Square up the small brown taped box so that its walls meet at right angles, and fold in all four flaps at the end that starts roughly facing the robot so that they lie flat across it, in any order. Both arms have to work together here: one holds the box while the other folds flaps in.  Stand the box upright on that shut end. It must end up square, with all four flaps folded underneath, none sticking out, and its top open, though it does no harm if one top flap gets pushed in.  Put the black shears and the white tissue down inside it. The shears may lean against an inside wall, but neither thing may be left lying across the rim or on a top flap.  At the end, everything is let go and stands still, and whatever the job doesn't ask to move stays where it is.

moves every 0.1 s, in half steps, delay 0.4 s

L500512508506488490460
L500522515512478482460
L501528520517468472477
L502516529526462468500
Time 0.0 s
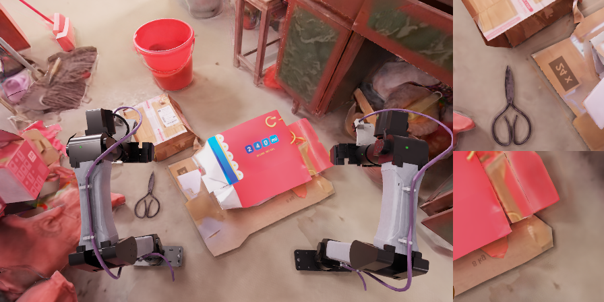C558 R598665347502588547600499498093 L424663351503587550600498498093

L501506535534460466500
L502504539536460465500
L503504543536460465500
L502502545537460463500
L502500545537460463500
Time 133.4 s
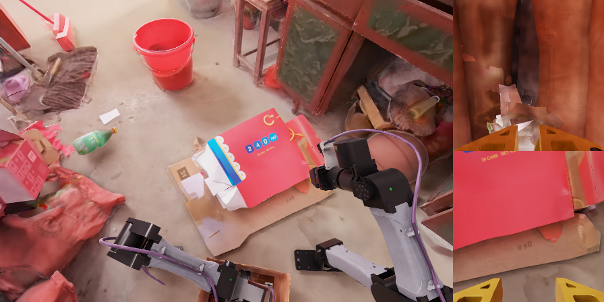C558 R569663332487583554597500523030 L513726253526596495482499402008

L495502504
L495502504
L495502504
L497502503
L497502503
L497502503
L497502503
L497502503
L497502503
L497502503
L497500503
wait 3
L496500501501500502539
L496500501501500502539
L498500501501500502526
hold
L506498498
L508498498
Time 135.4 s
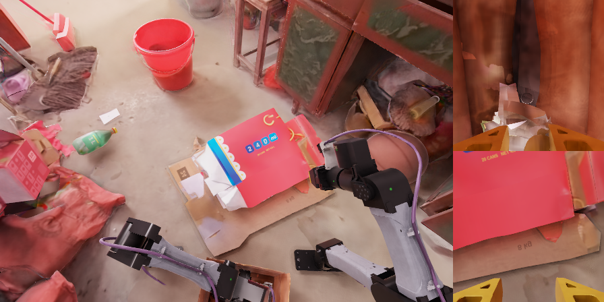C558 R569663332487583554597500523030 L512727253524597495481500402045

L508498498
L507498496
L508458498
L510420497
L513384496
L519360493497500490500
L517344493495500483500
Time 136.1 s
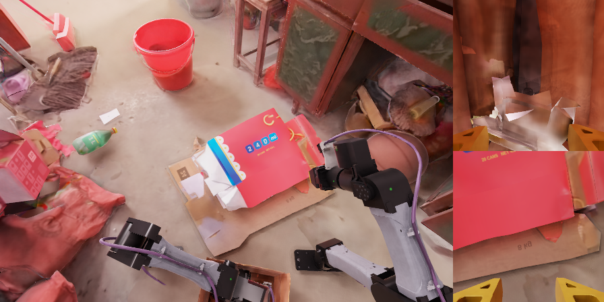C558 R569663332487583554597500523030 L511727254523597495481500402046

L507336496494500479500
L501328498494500472500
L501322498493500469500
L501322498493500467500
L501324498495498466500
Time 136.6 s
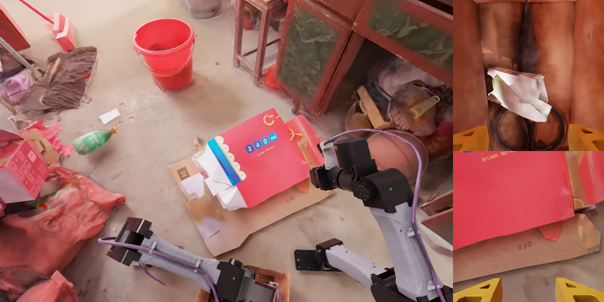C558 R569663332487583554597500523030 L513709253521598496481500402046

L499372498497498474500
L496420501499498482500
L496462501501498487500
L502470499501498487500
L510466497500498484500
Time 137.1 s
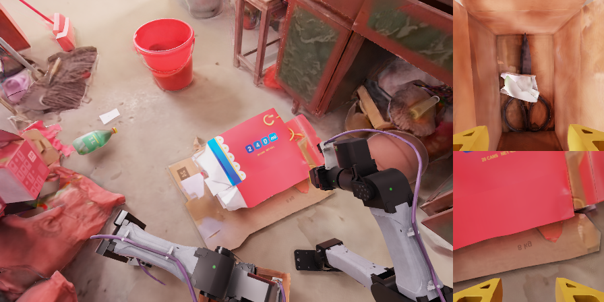C558 R569663332487583554597500523030 L514680253534594492481498402046

L513466496499498482500
L513466494497498482500
L511466495497498482500
L511470495496498485500
L512478497497498488500
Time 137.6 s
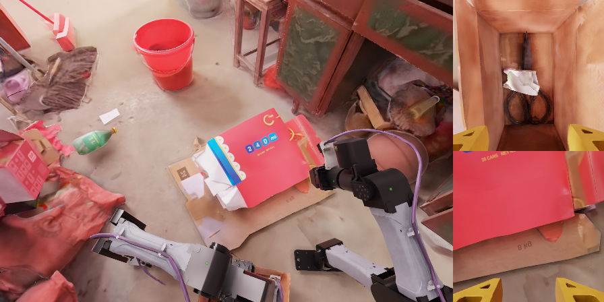C558 R569663332487583554597500523030 L512677254533594493481499402046

L512490497496500495500
L508502498
L504506499
L502506499
L502508499
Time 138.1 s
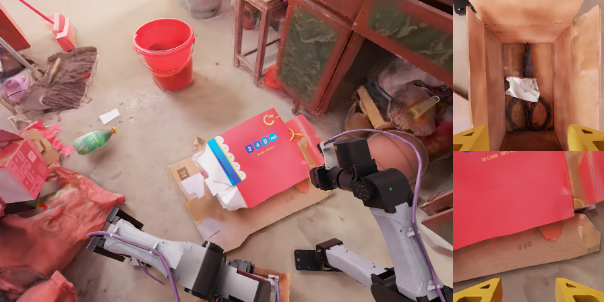C558 R569663332487583554597500523030 L513672253539592493482500402046

L500508500
L499508498
L499508498
L499508498
L499508498
L499506498
L499506498
L499506498
L499506498
L499506498
L499506498
L499504498
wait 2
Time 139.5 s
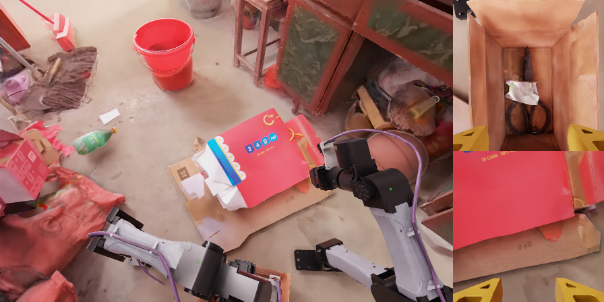C558 R569663332487583554597500523030 L513672253540591492482500402046

hold
hold
hold
hold
hold
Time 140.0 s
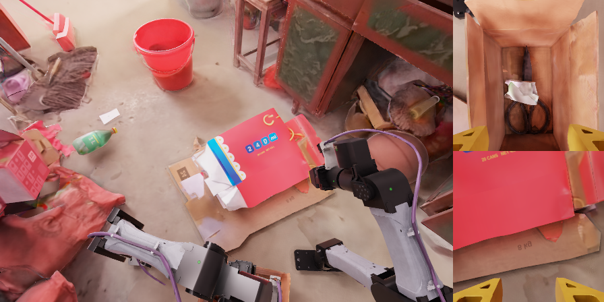C558 R569663332487583554597500523030 L514672253540591492482499402046

done
